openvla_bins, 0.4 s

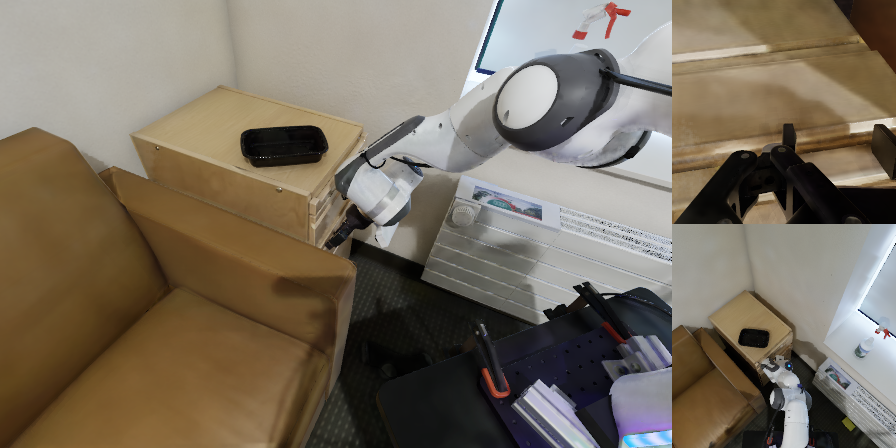R -8 50 981, -55 55 63, -39 49 -78, 60. Camera 504, 6 -70 -71

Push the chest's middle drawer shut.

128 128 128 127 128 128 173
